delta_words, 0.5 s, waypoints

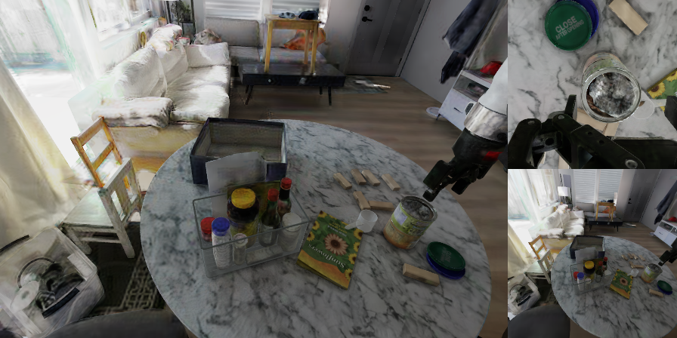R 450 375 404, 0 100 0, -95 0 -32, 87. Camera 566, 3 62 78, 100 -5 0

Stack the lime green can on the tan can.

R right 2 up 3 near 3 tipaway 0 open 1
